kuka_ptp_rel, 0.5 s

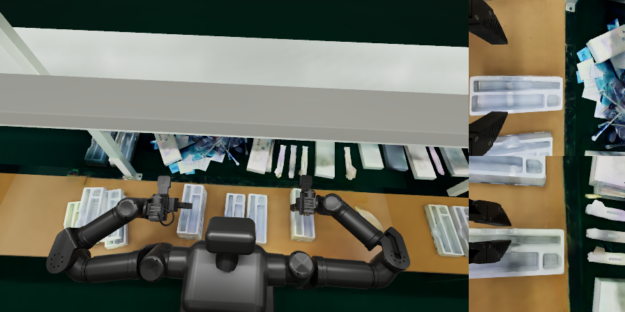R joints 97 -86 -90 -132 -147 41 -63, 313 -329 107, 18 0 -98, -5 -100 -1, 25. L joints 57 79 72 -153 171 36 88, 265 251 215, 29 -1 -96, -1 -100 1, 108. Camera -95 -16 1345, 49 1 -87, 5 -100 1

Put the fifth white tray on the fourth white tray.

R: PTP_REL {A1 0.24, A2 -20.30, A3 8.33, A4 -5.57, A5 -0.85, A6 -24.89, A7 -8.11}
R: GRIP(26.1)
L: GRIP(107.7)
